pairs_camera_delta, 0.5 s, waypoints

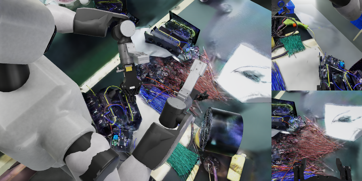R 228 -8 932, 46 -27 84, 83 48 -30, 70. L -9 33 947, 14 98 17, -91 19 -36, 3. Camera 973, 0 -49 -87

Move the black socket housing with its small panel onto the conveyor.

L: position x=+2 y=-2 z=-3 rotation rx=+0.0 ry=+0.3 rz=-0.4 grip=-3
